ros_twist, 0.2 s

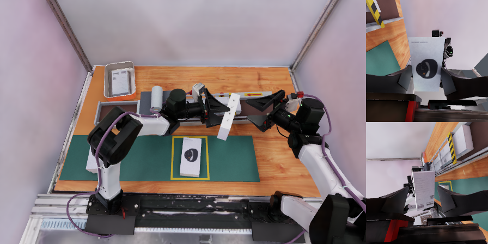R 322 -198 222, 74 62 -26, -12 -26 -96, 85. L 309 -106 202, 19 -98 -3, 3 -2 100, 79. Camera -111 20 855, 50 4 -86, 5 -100 -2

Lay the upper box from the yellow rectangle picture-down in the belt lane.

right_twist: {linear: {x: -0.002, y: 0.003, z: 0.001}, angular: {x: 0.00, y: 0.00, z: 0.00}}
right_gripper: {position: 0.085}
left_twist: {linear: {x: 0.001, y: 0.000, z: -0.002}, angular: {x: 0.02, y: 0.00, z: 0.01}}
left_gripper: {position: 0.067}
